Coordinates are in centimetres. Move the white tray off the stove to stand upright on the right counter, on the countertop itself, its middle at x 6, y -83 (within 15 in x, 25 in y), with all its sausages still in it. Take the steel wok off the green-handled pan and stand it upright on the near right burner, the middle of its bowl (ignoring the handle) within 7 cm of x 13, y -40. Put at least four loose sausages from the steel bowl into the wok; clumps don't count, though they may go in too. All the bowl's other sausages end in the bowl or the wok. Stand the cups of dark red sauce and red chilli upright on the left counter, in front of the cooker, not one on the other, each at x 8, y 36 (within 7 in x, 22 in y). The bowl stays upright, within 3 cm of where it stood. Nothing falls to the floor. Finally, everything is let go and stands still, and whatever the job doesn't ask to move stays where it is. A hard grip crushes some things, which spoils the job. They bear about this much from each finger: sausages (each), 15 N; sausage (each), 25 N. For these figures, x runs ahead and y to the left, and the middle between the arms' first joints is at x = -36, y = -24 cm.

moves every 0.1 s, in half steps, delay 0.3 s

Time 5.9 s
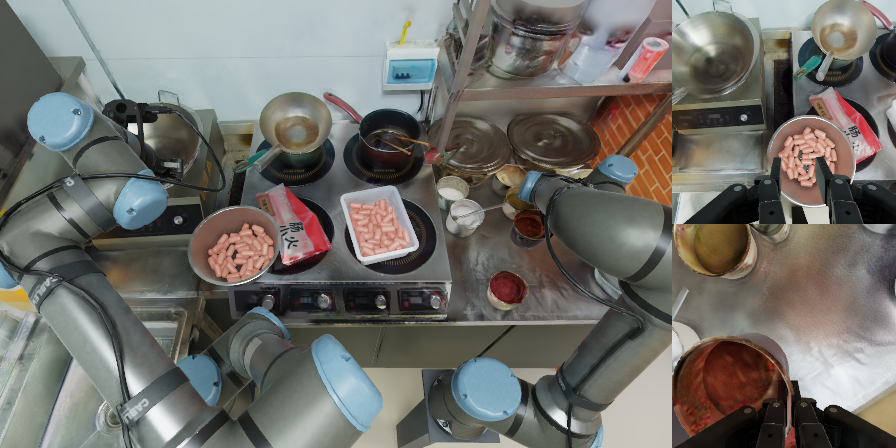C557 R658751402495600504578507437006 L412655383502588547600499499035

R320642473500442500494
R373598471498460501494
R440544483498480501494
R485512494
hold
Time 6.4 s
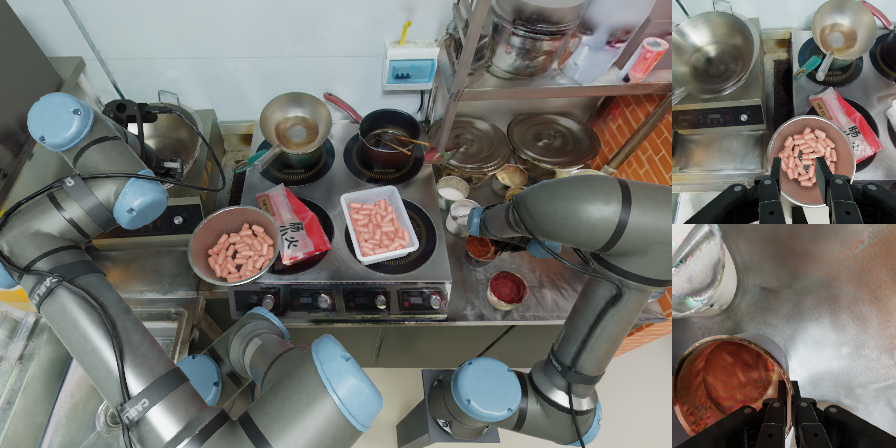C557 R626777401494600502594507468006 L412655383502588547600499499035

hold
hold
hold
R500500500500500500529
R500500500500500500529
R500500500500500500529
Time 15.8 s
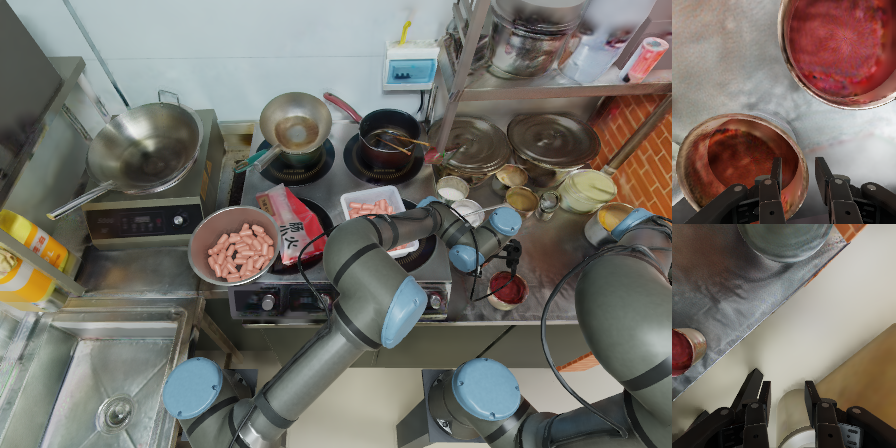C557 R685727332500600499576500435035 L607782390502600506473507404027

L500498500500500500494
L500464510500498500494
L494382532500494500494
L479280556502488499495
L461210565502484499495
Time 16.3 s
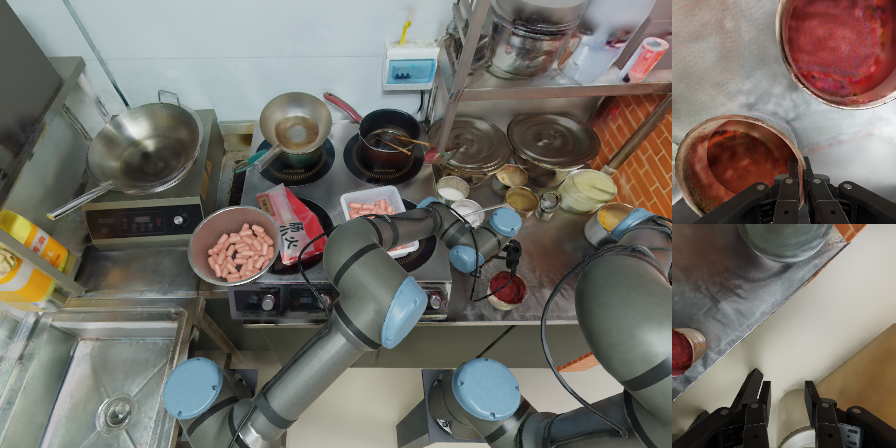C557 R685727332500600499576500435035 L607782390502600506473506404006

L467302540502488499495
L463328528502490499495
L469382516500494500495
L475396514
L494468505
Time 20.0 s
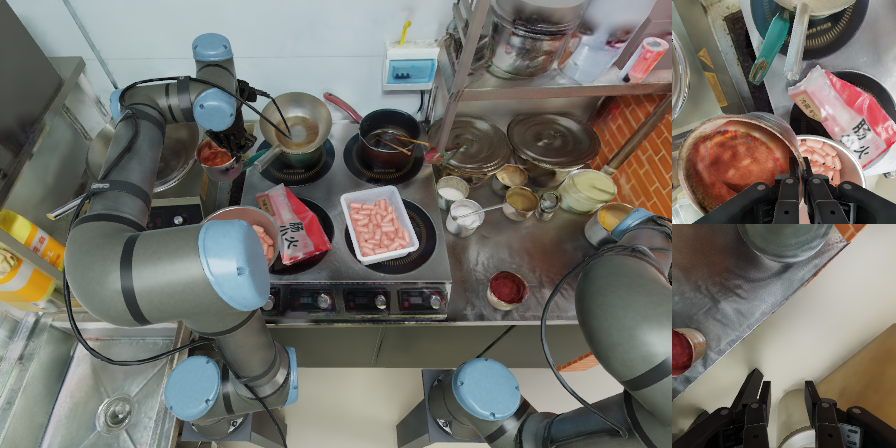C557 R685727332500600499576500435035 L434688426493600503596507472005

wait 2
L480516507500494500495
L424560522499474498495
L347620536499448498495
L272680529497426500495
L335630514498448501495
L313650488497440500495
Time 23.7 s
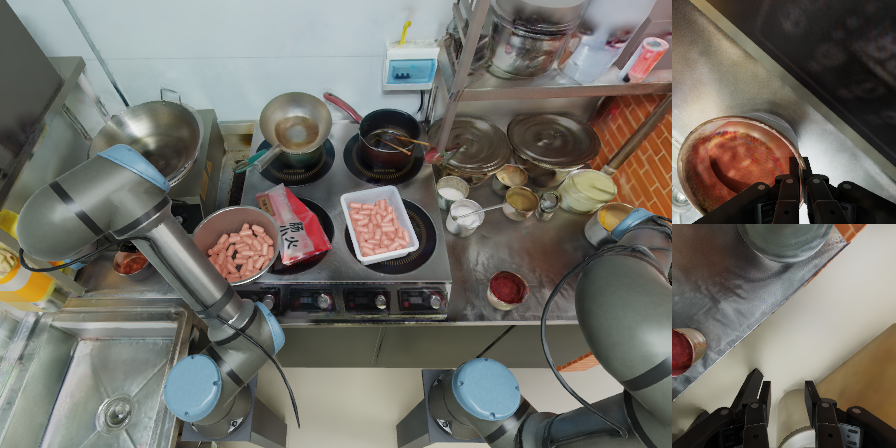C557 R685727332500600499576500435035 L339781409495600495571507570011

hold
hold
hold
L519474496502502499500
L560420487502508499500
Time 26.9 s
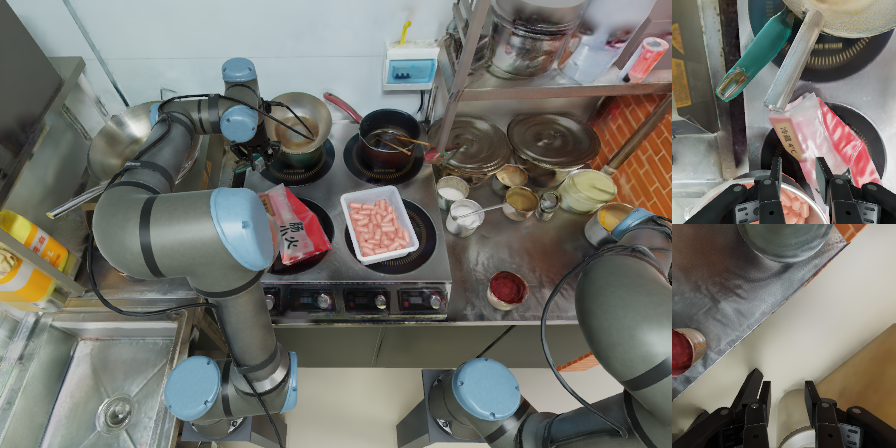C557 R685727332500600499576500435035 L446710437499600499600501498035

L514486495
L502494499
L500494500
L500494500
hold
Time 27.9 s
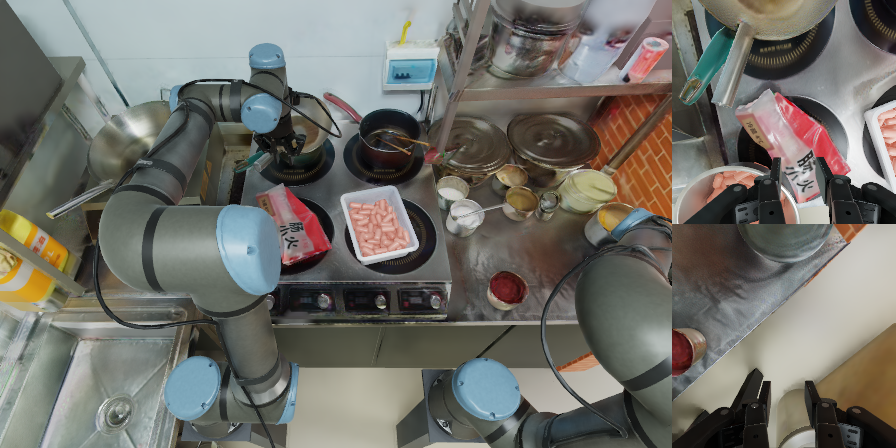C557 R685727332500600499576500435035 L464700433500600500599500485035

L692560555499532498500
L759584550498542497500
L812610528498550497500
L716582510498534497500
L737598479499536498500
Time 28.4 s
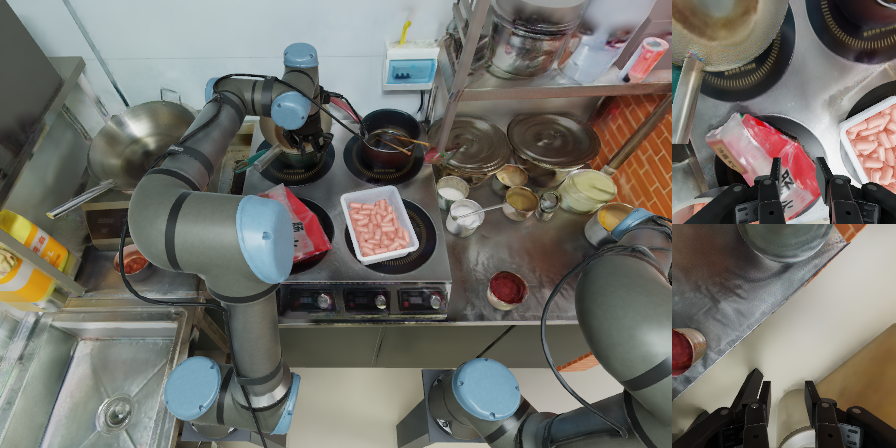C557 R685727332500600499576500435035 L488705441501600500596499472035

L779622442499540498500
L752610445497536500500
L744620411496536498500
L758638370496540498500
L730624379496536498500
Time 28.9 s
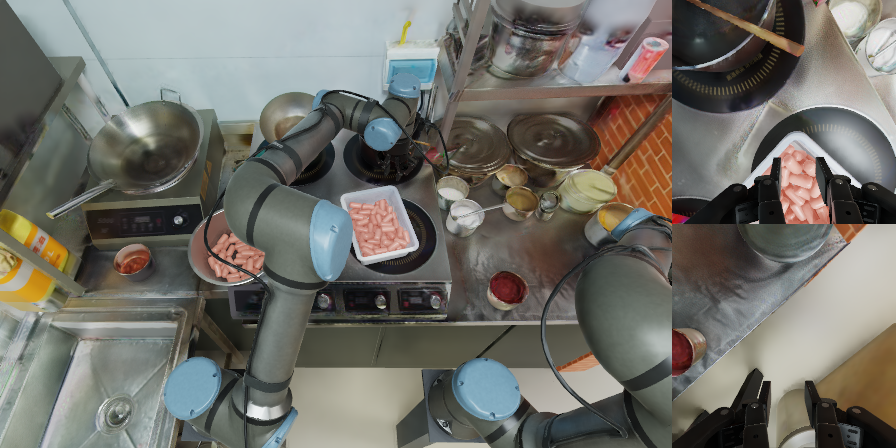C557 R685727332500600499576500435035 L549727438503600499582497442035

L698624361497532500500
L684628341497532500500
L664612356499530498500
L621596368497524500500
L592582386498520501500
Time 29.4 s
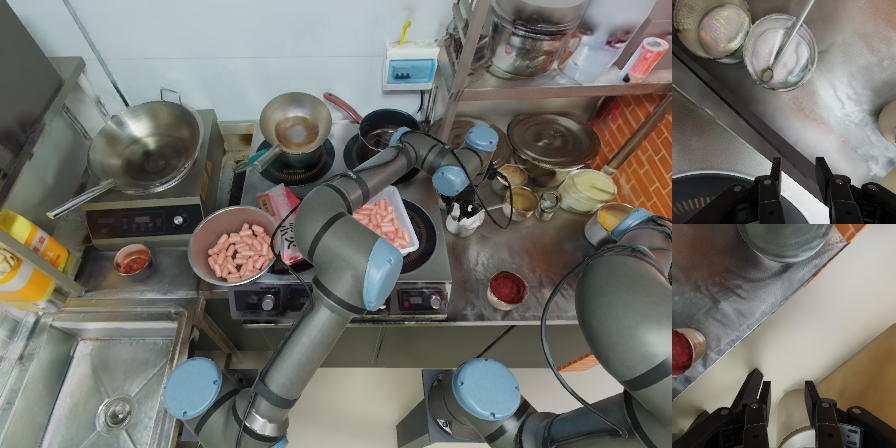C557 R685727332500600499576500435035 L598752413504600496564494423035

L594582382498518501500
L536544445498508501500
L506520485
L499510498
L499510498
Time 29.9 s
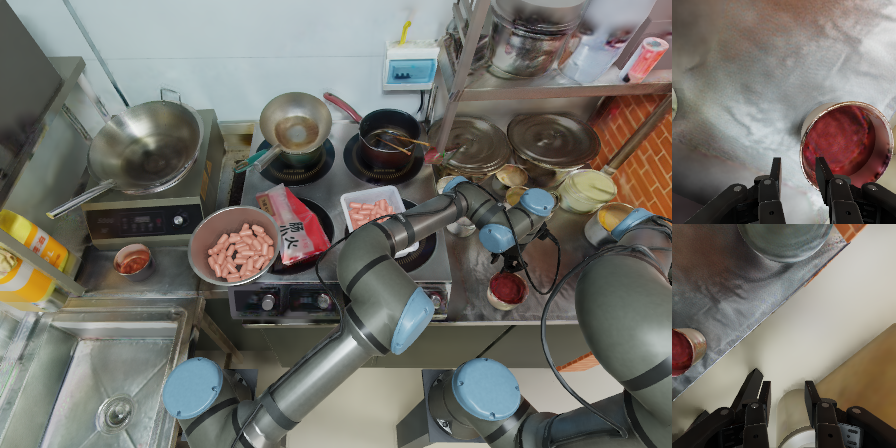C557 R685727332500600499576500435035 L625771385504600494549493413035

L499510498
L499508498
L497506500
hold
hold
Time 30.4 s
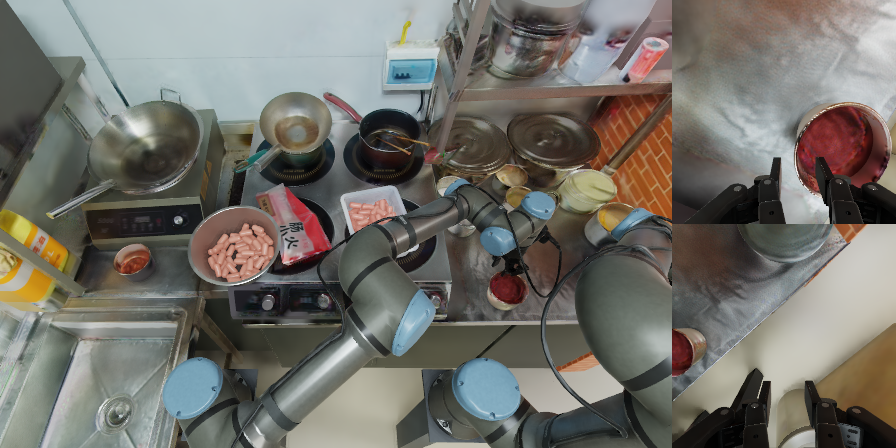C557 R685727332500600499576500435035 L625772384504600494549493413035

hold
hold
L502520499
L503556498
L502572496
L499550496
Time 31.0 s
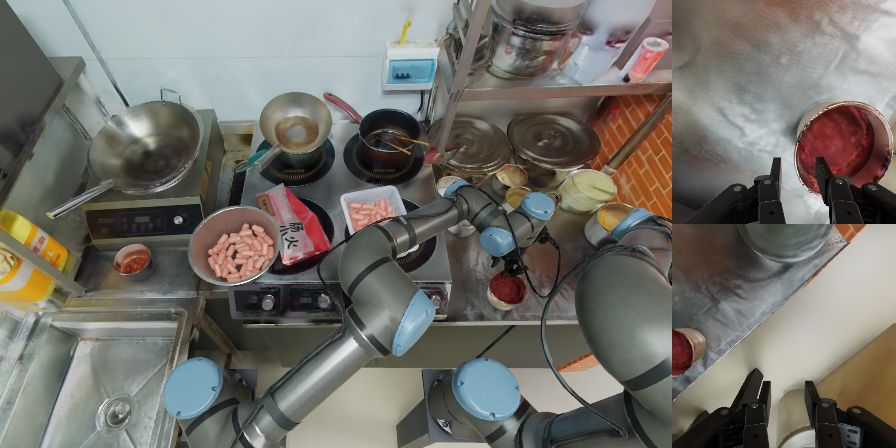C557 R685727332500600499576500435035 L625773384503600494549493413035

L499516496
hold
hold
hold
L502498499500500500465
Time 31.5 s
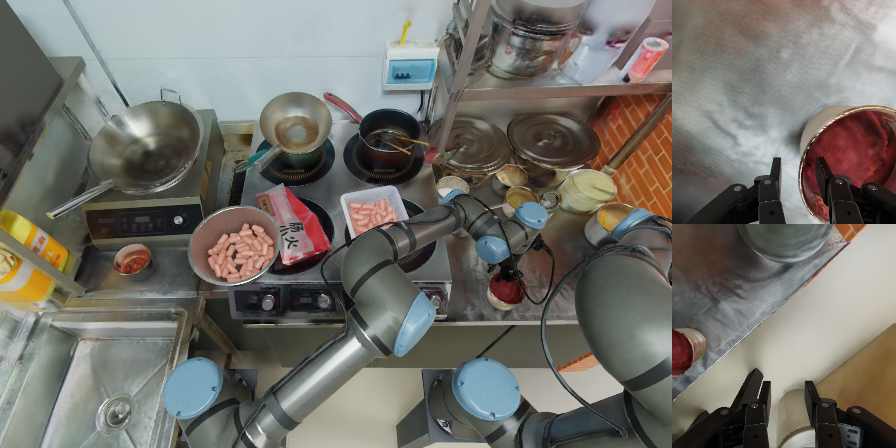C557 R685727332500600499576500435035 L625783383503600494549493413035

L502498499500500500465
L500498500500500500466
L500500500500500500482
L500500500500500500494
L500500500500500500494
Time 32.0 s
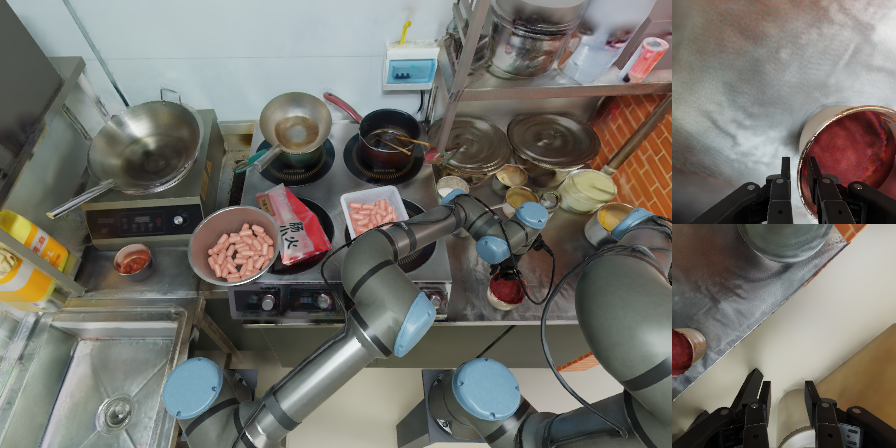C557 R685727332500600499576500435035 L626782383503600494549493413012

L495468506500500500494
L477386520
L448278531500498500494
L418196534
L440284520
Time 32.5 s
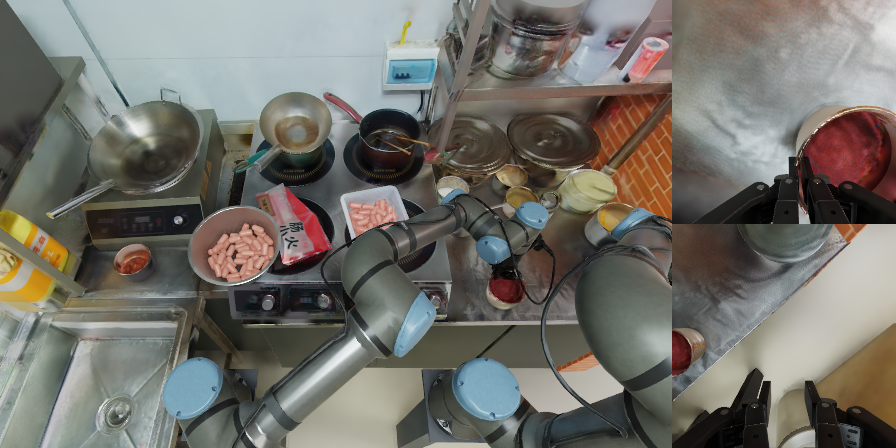C557 R685727332500600499576500435035 L625780383503600493549493413006

L429296509502498499495
L424316499
L419308496
L462404499
L490472500
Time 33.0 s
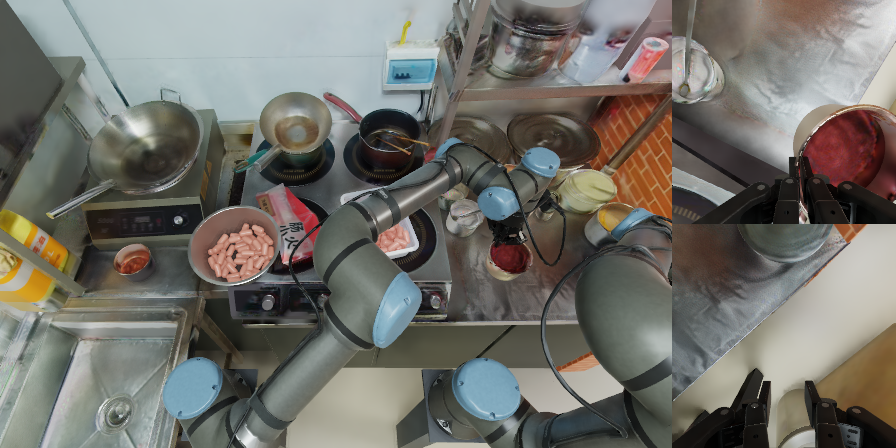C557 R685727332500600499576500435035 L610732387503600493550493414006

L497494502
L500492503
L500492503
L500490503
L498494501
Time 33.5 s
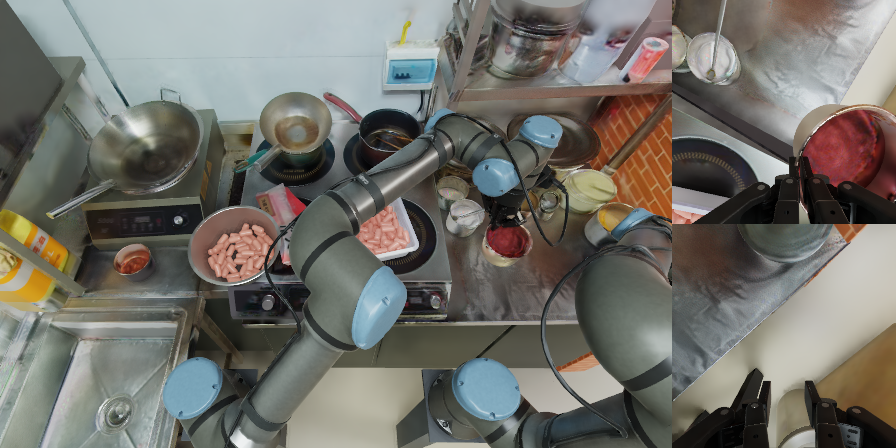C557 R685727332500600499576500435035 L603715387503600493550493414006

L498496501
hold
hold
hold
L492498509
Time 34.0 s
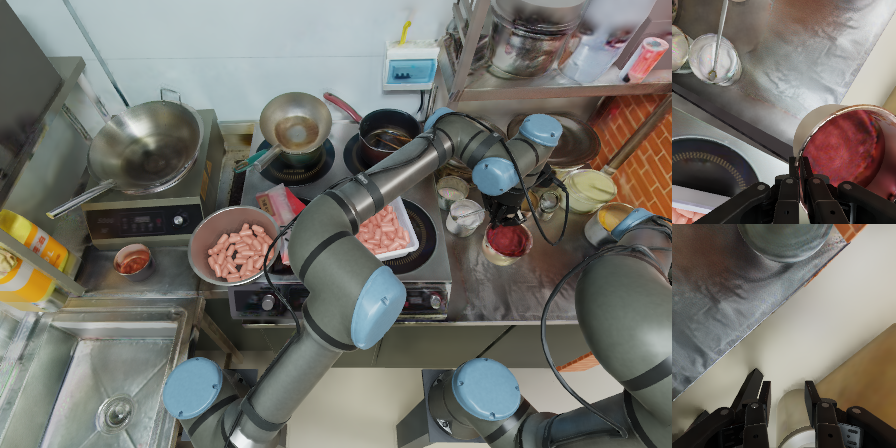C557 R685727332500600499576500435035 L603714387503600494550493414005

L469494536500496500495
L434488575
L394482612502492499495
L353478641502492499495
L314474658502488499495
L272470667500488500495
L236468664500486500495
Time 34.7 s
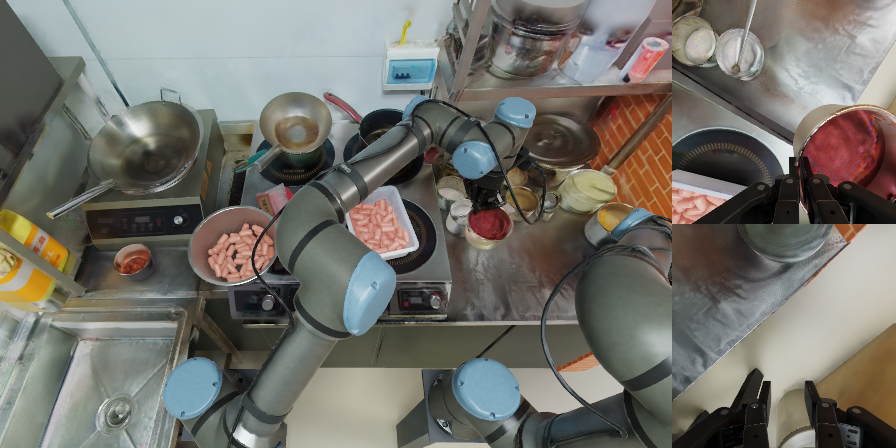C557 R685727332500600499576500435035 L590712401504600494553493415005

L322478602500490500495
L305480590500490500495
L264480586500488500495
L282482577501488502495
L278482555501488502495
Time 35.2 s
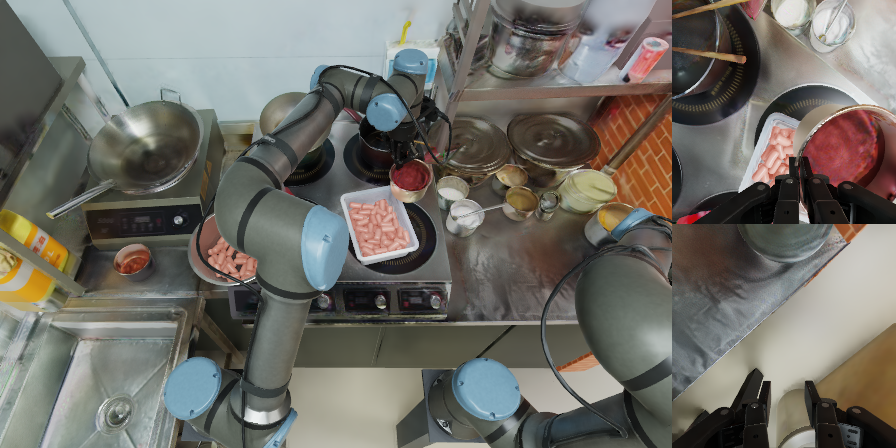C557 R685727332500600499576500435035 L543706433504600495560493421005

L245484537500488500495
L268486532500488500495
L272486507500488500495
L254488483500488500495
L276490481500488500495
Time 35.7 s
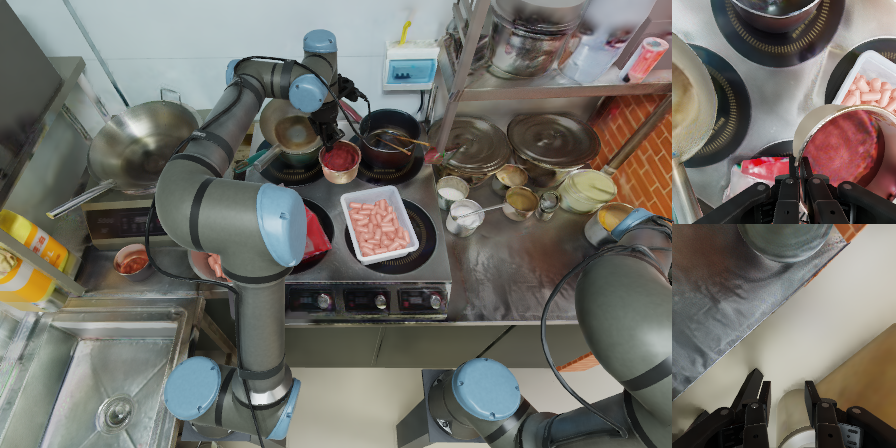C557 R685727332500600499576500435035 L488701448504600495568494427005

L294494463500488500495
L284496440500488500495
L304498443500490500495
L327498430500490500495
L329502413500488500495
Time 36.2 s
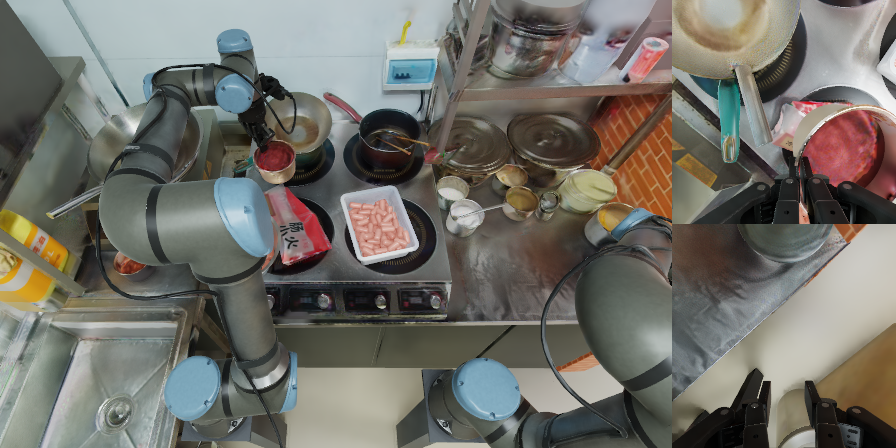C557 R685727332500600499576500435035 L440699444505600496574494433005

L279504373499484498495
L316506373500486500495
L350508378499488498495
L381510389500490500495
L410508407500492500495
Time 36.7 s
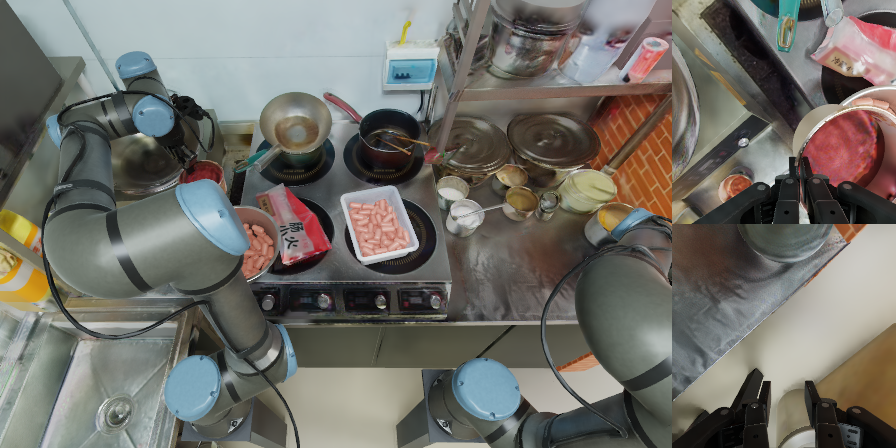C557 R685727332500600499576500435035 L395699423505600496580493441005

L438508431500494500495
L463504458
L484504482
L496502495
hold
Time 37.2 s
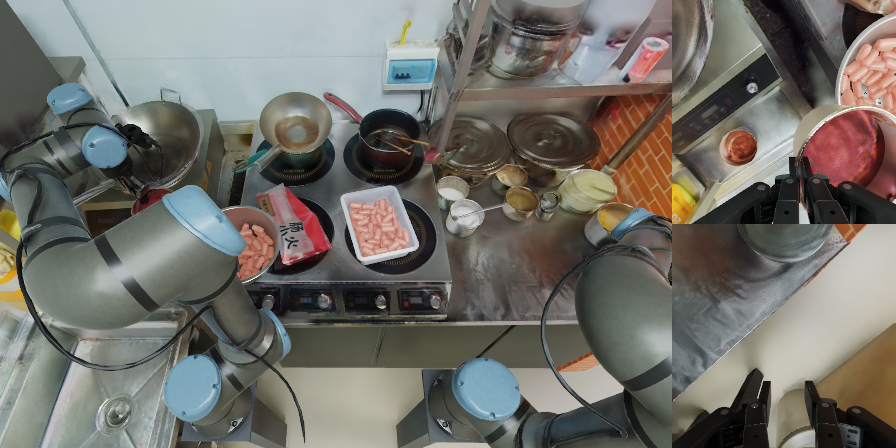C557 R685727332500600499576500435035 L372701402506600497584493447005

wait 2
L496514505
L482548516
L464600532
L450652540499498498495
L447690540
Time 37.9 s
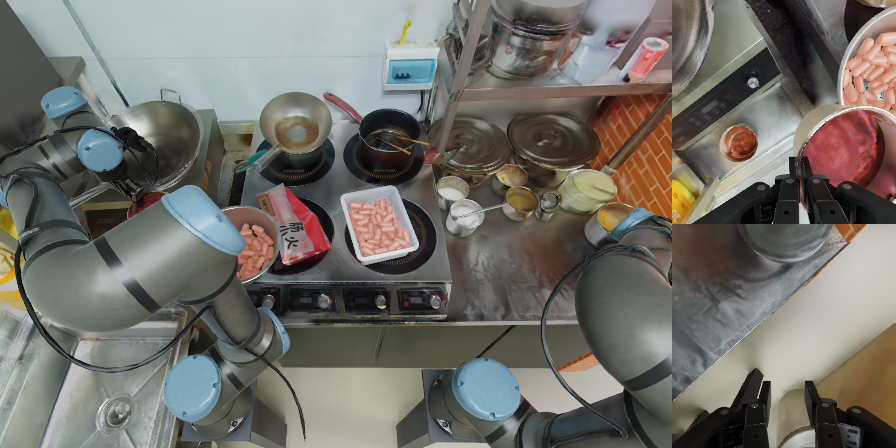C557 R685727332500600499576500435035 L370702401506600497584493447005

L450714530
L462726519499498498495
L474724505
L487708492
L498680484
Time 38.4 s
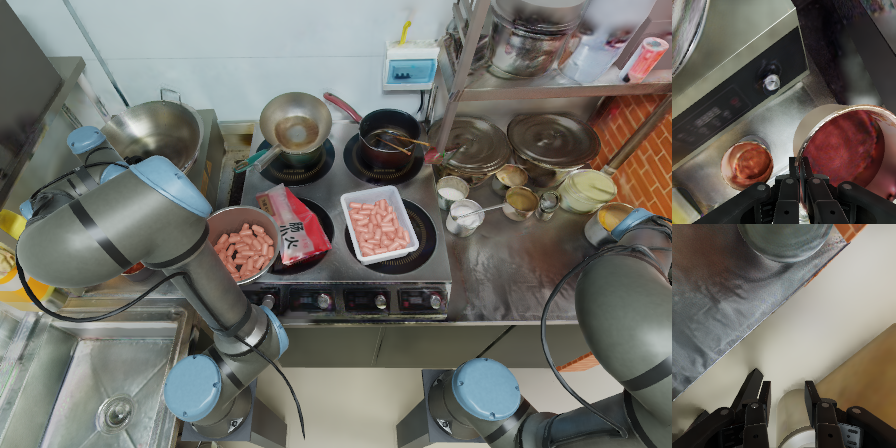C557 R685727332500600499576500435035 L360738409506600497585493448005

L504638482498498501495
L506588485
L503542490
L505514496
L505508496
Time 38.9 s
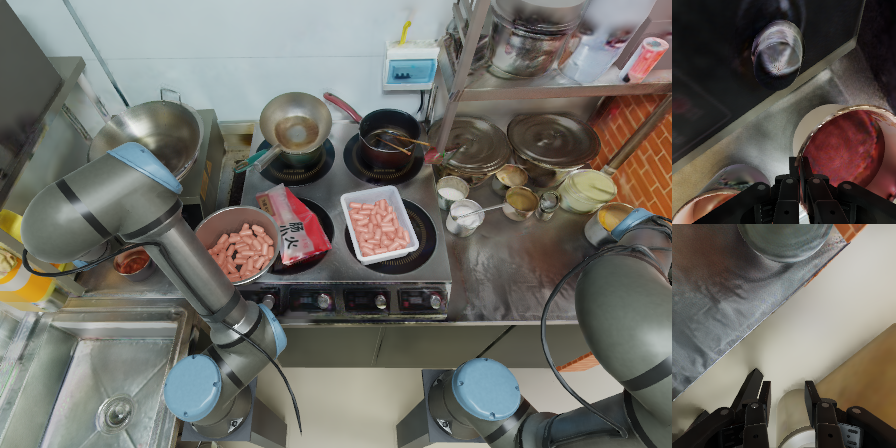C557 R685727332500600499576500435035 L357778407506600497586494449005

L505508496
L503508498
L503508498
L503506498
L502504499
hold
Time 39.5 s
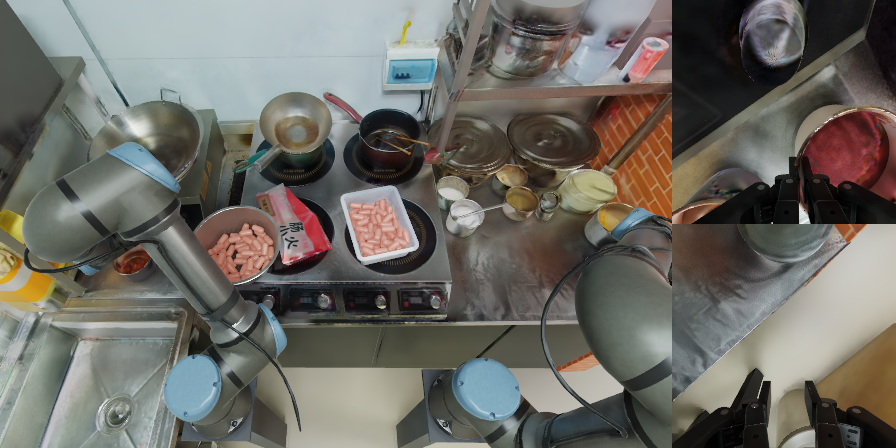C557 R685727332500600499576500435035 L357781406505600497586494449006

hold
L502502499499500498530
L502500499499500498530
L500500500500500500530
L498498501502500499518
L498498501502500499505
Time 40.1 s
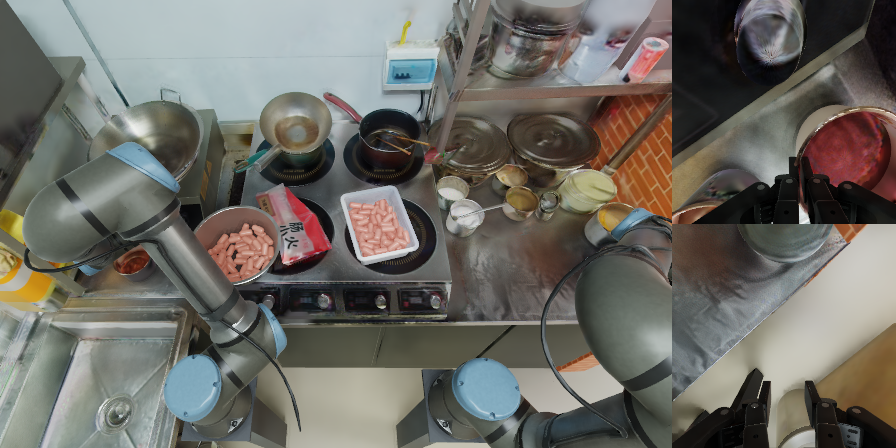C557 R685727332500600499576500435035 L358781406506600496586493449012

hold
hold
hold
L502476506500490500500
L514426512498470494500
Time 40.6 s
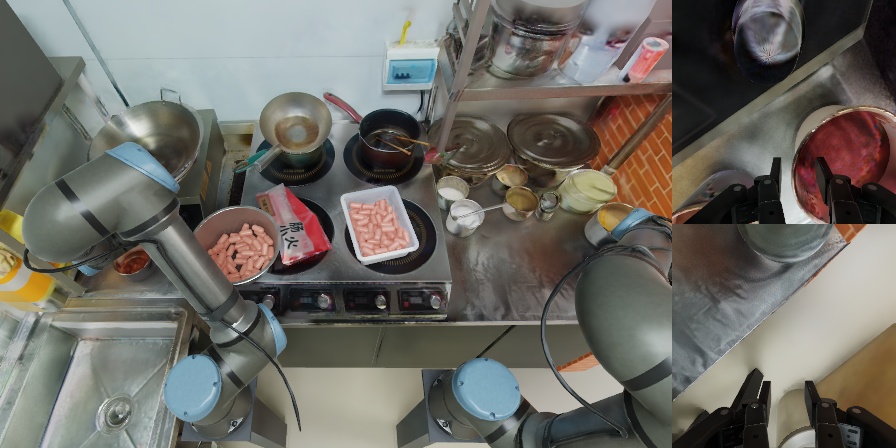C557 R685727332500600499576500435035 L358781406507600496586492449035

L526376518496452491500
L529380516496454491500
L519432508498476497500
L507480502500494500500
hold
hold
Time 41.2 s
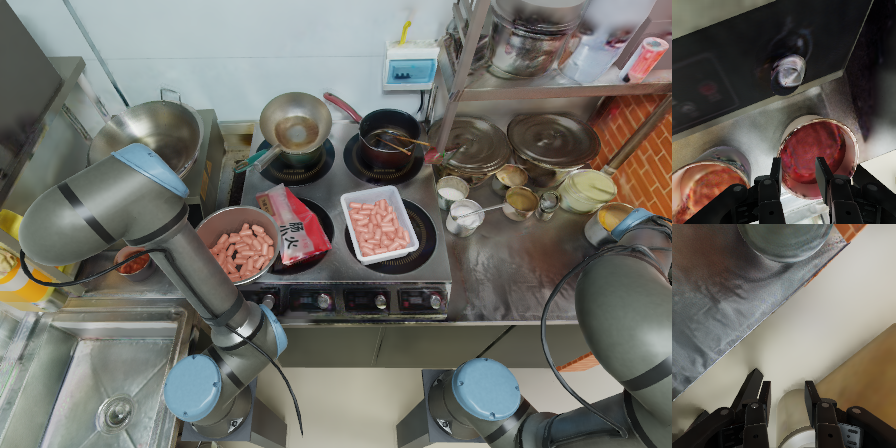C557 R685727332500600499576500435035 L362764408512599496595487472035

hold
L504490502502494499500
L510470507502482496500
L518440514502464493500
L524414519503450490500
L530394520503440488500
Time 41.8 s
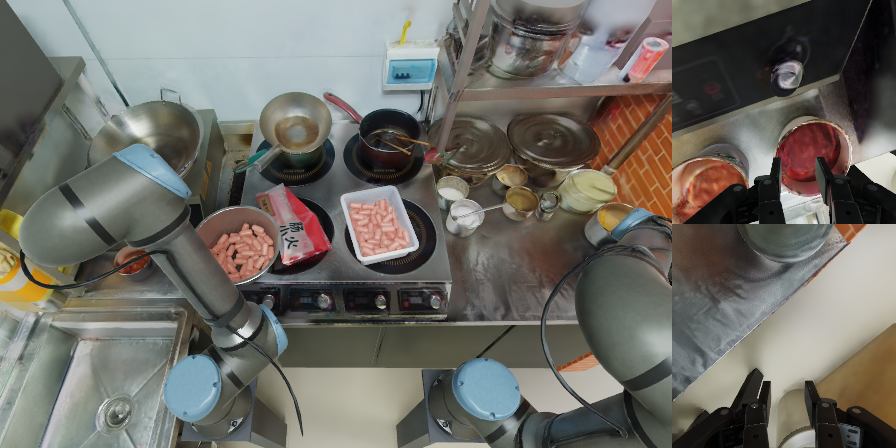C557 R685727332500600499576500435035 L362762409512599497596487475035

L535390516501438484500
L534394515499440486500
L530412510499452488500
L519440506500468493500
L510472503499486496500
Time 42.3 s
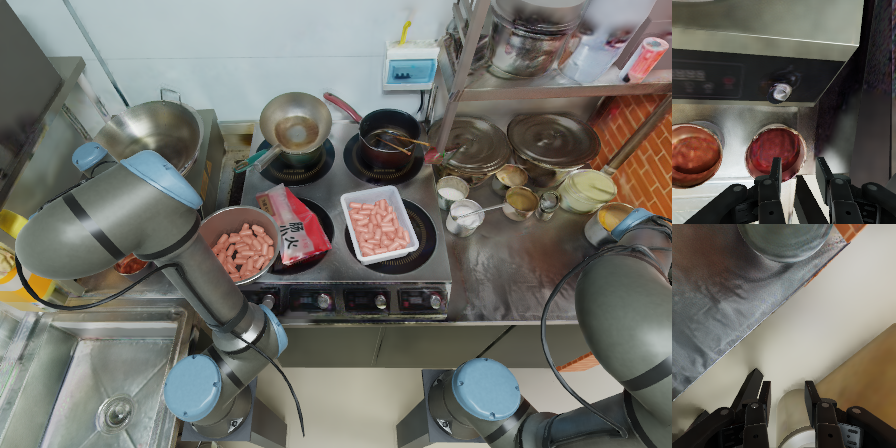C557 R685727332500600499576500435035 L369742412521598505597478514035

L500492500
hold
hold
hold
R495500506
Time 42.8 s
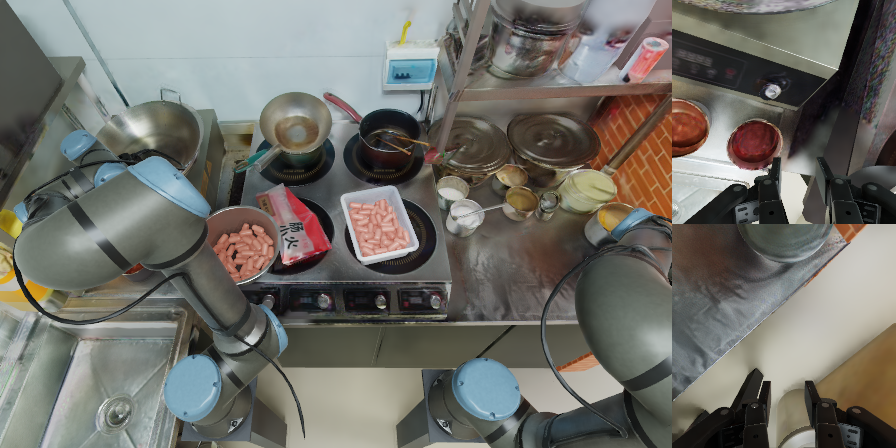C557 R685727332500600499576500435035 L372732413524597508591474532035

R481494524498496501500
R459486551497492500500
R433478578493488498500
R412470596494486495500
R391468605491482494500
R374464605492480493500
R359464602491478492500
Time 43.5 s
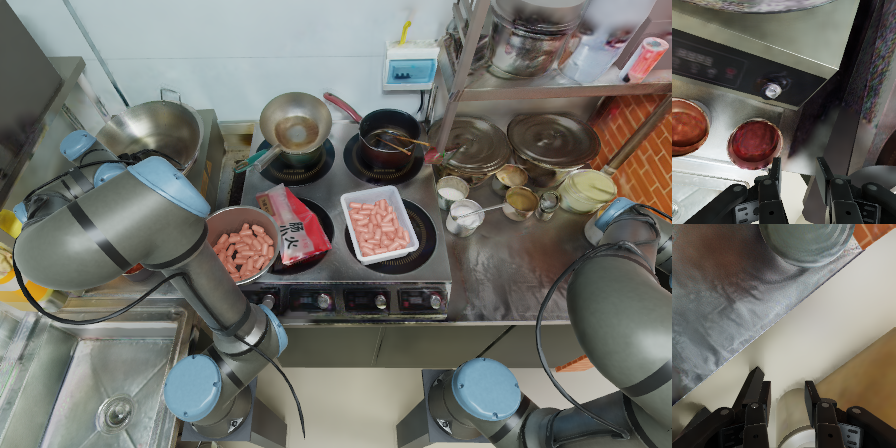C557 R677724342501600497579498439035 L372732413524597508591474532035

R347462593493476490500
R342462579492474489500
R343462564495474486500
R347466550498476487500
R357470536499478488500
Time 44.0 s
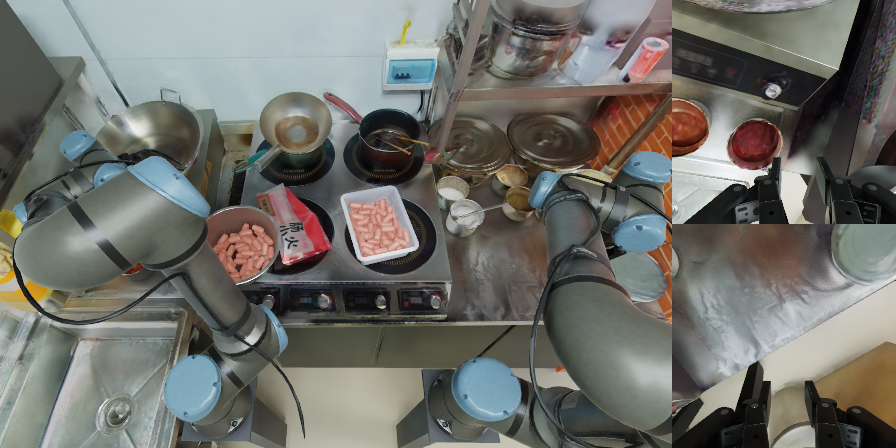C557 R647716365508599492588489453035 L372732413524597508591474532035

R371474522499480488500
R390476513500482490500
R412480506501484492500
R434486502502488493500
R462492499501492494500
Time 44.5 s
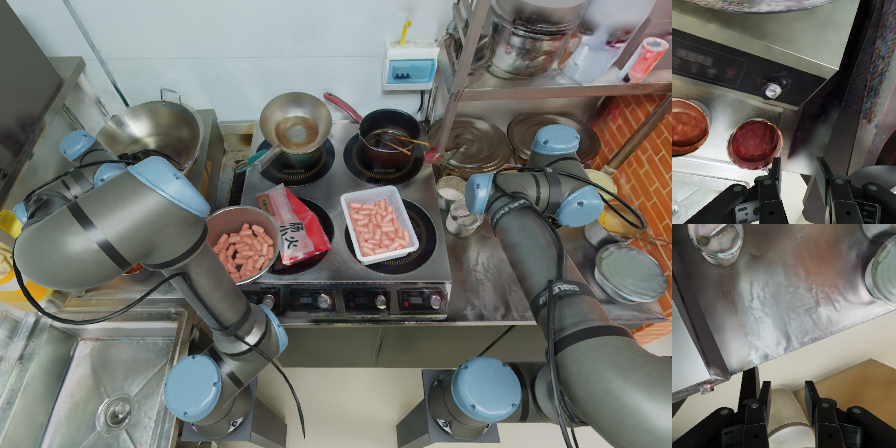C557 R615709374519598492593479470035 L372732413524597508591474532035

R483498498
hold
hold
hold
hold
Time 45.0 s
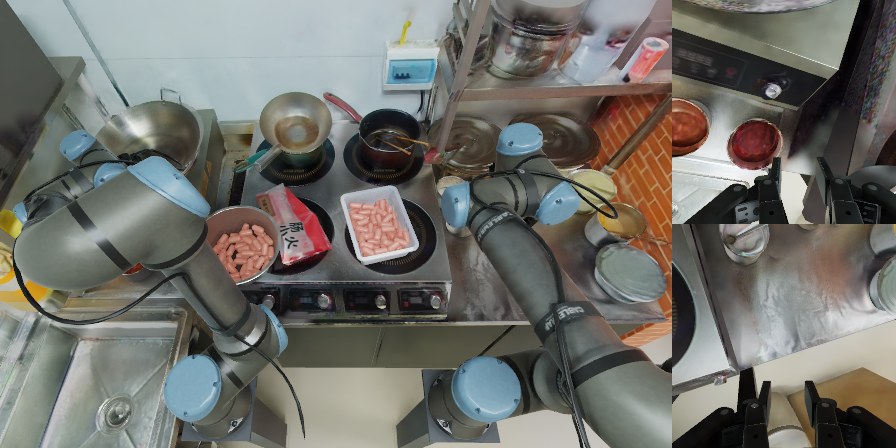C557 R603706375524597494594476477035 L372732413524597508591474532035

R488502511
R459504539498494497500
R410510580497484492500
R356520611496476488500
R306534624496470485500
R264548618497466482500
R232562600498464481500
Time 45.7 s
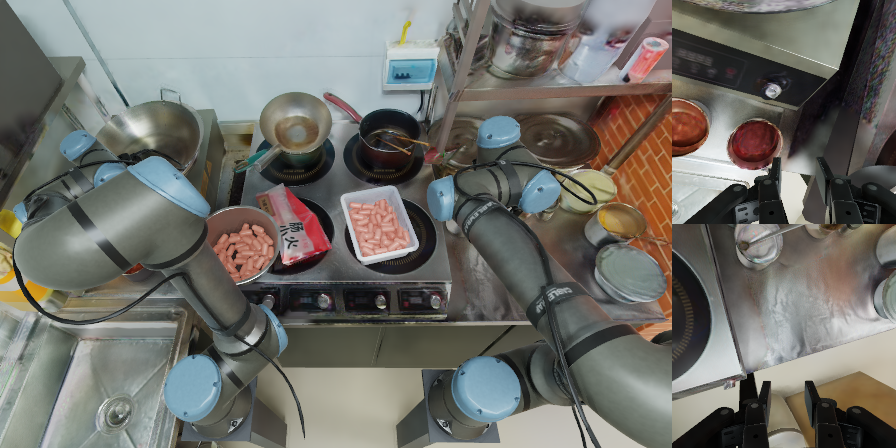C557 R594708384527596494595473483035 L372732413524597508591474532035

R216574569500464480500
R221580535502466483500
R254578506504470485500
R305566487504476489500
R376544486504484492500
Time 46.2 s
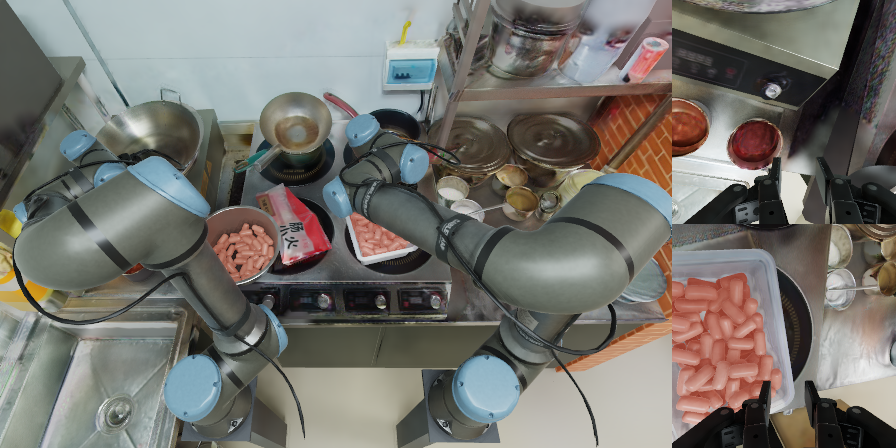C557 R538720405541591502591459508035 L372732413524597508591474532035

R444520492502494496500
R486506501
hold
hold
hold
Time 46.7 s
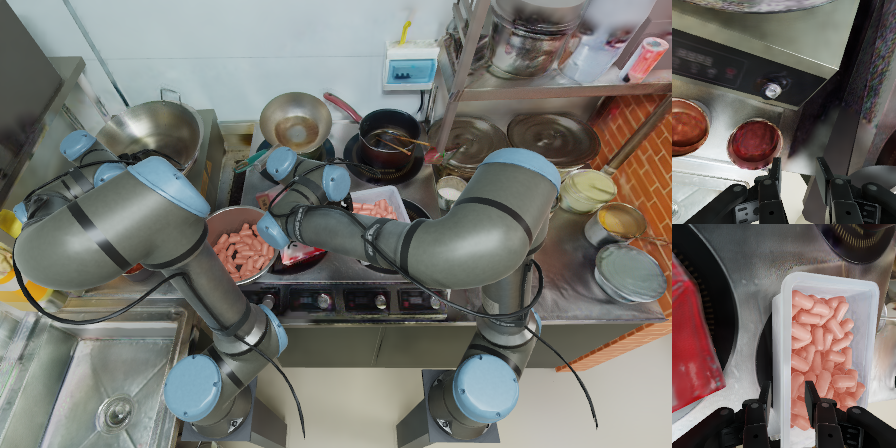C557 R505731404546588510586453519035 L372732413524597508591474532035

R512528506
R540580513
R555604513
R539570508
R514522502
hold
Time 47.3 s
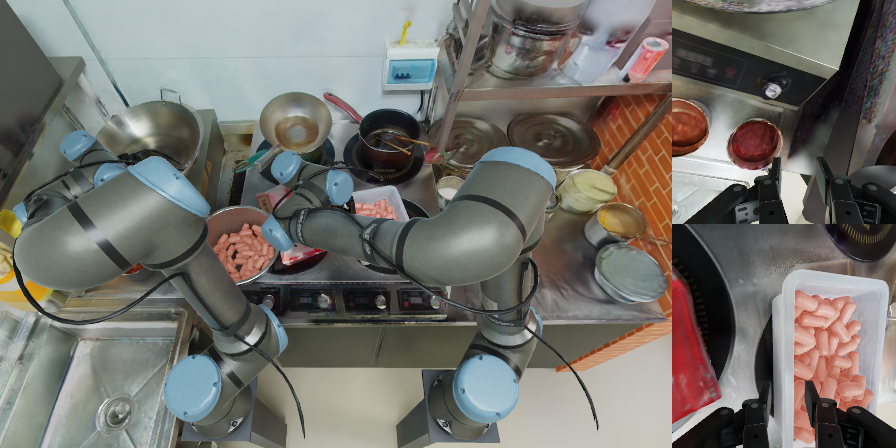C557 R509739405546588510586453519035 L372732413524597508591474532035

hold
hold
R500500500500500500465
R500498500500500500465
R500498500500500500465
R500500500500500500481
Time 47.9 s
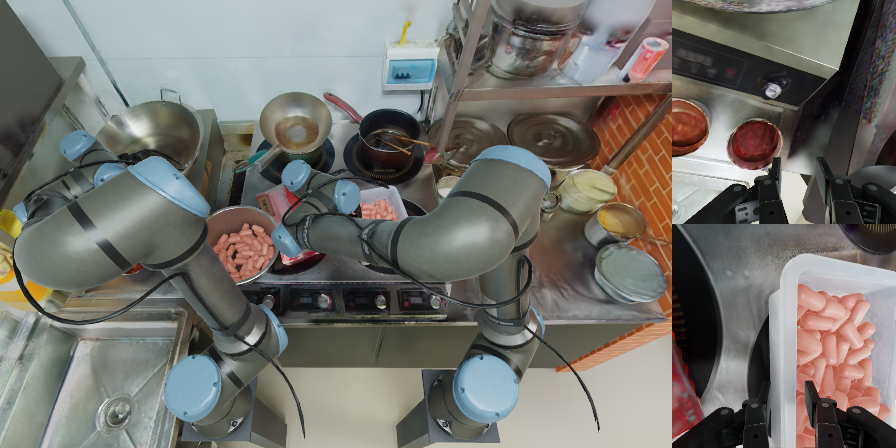C557 R512745406546588510586453519035 L372732413524597508591474532035

R500500500500500500486
R500500500500500500486
R517452502500500500486
R552362503
R571322501
R548378501
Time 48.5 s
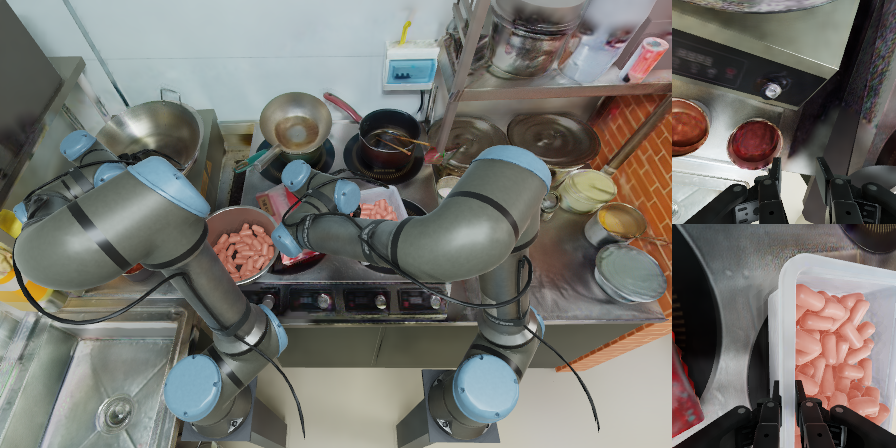C557 R512744406546588510586452519014 L372732413524597508591474532035

R514462499
hold
hold
hold
hold
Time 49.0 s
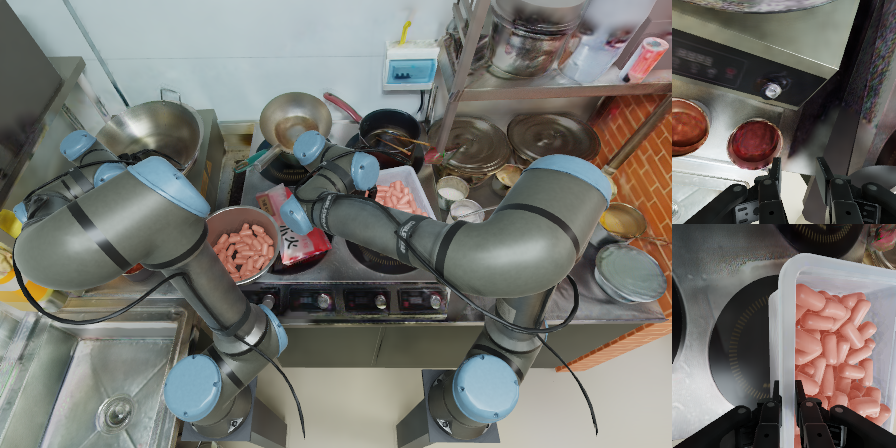C557 R521722406546588510586453519014 L372732413524597508591474532035

hold
R524506505
R588522514500504503490
R679542515500510503490
R764558501500516503490
R812570468500520500490
R710546467500514500490
R710548437500514500490
R713548410500514500490
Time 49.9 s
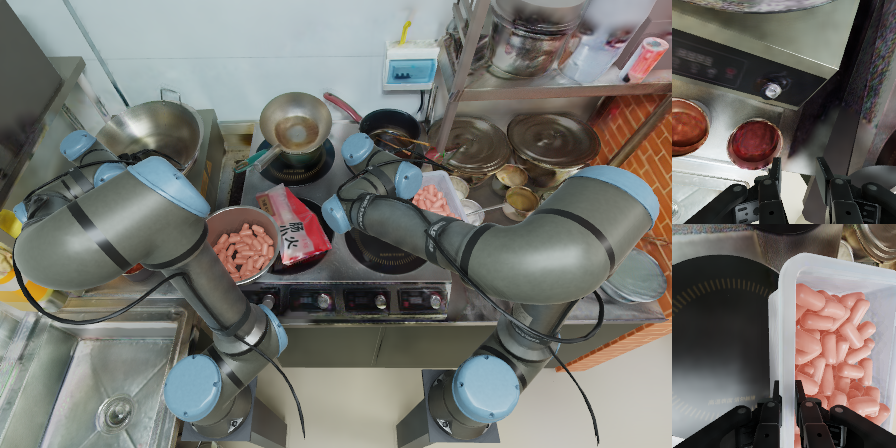C557 R554730407546589507588454513014 L372732413524597508591474532035

R697546412499512498490
R654536409502512499490
R624530412502510499490
R630532400499512498490
R553512455
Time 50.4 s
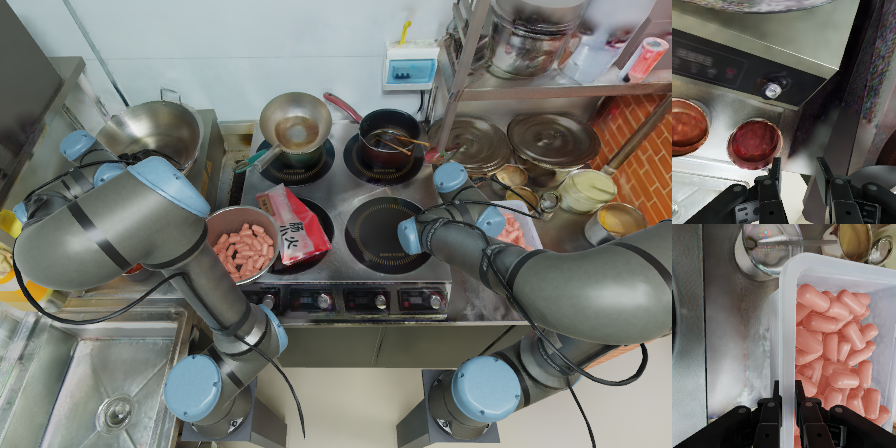C557 R601741392546589502588454504013 L372732413524597508591474532035

R513504488
hold
hold
hold
hold
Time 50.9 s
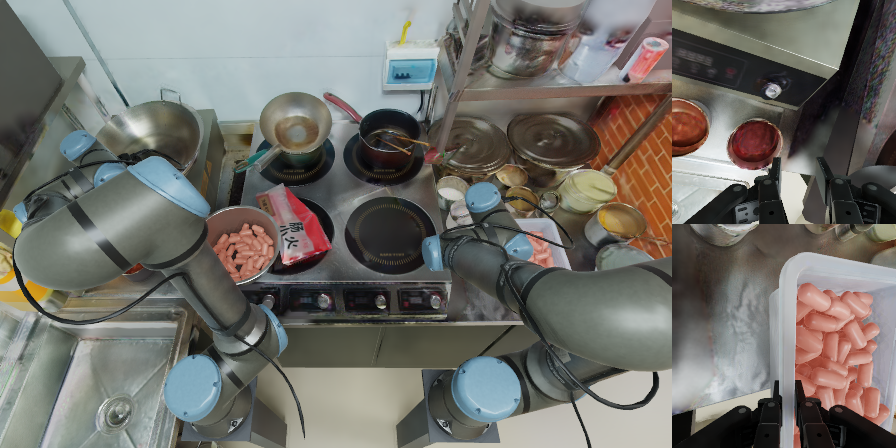C557 R618745379547588499588453499013 L372732413524597508591474532035

R502510503
R507532520
R517568535
R526600548
R533624548
R539634541
R539630525
R535610513
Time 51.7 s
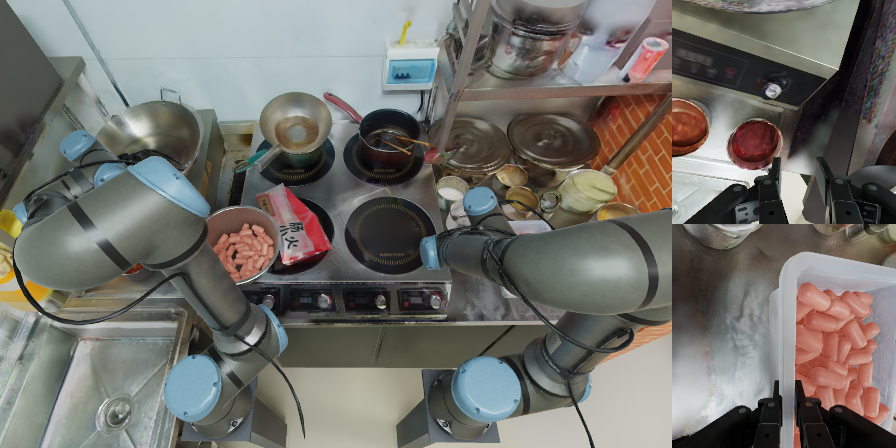C557 R621758386547588500588453499013 L372732413524597508591474532035

R525574504
R511534502
R506508501
hold
hold
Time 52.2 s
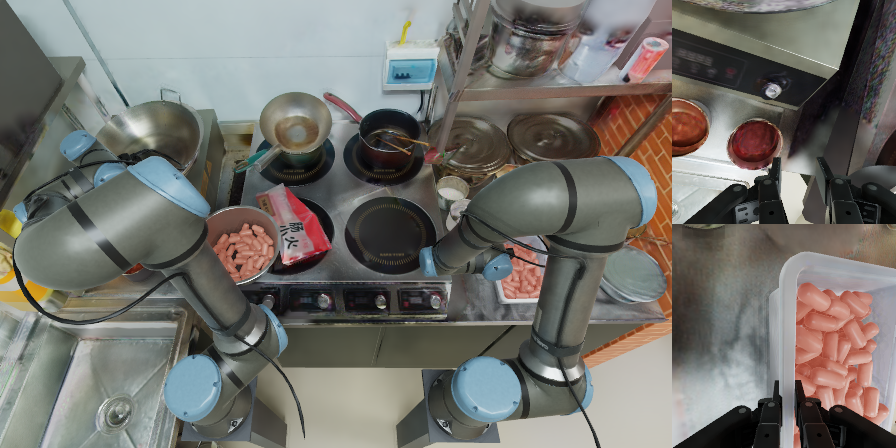C557 R628782390547588499588453499013 L372732413524597508591474532035

hold
R500500500500502500522
R500500500500502500522
R500500500500502500522
R500500500500500500513
hold
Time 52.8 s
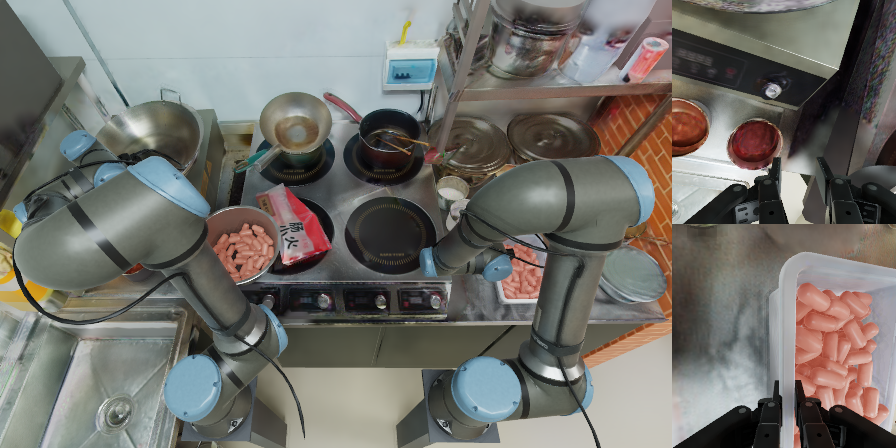C557 R629782390547588499588453499018 L372732413524597508591474532035

hold
R488476501
R471432502
R463412501
R476442498
R492482496
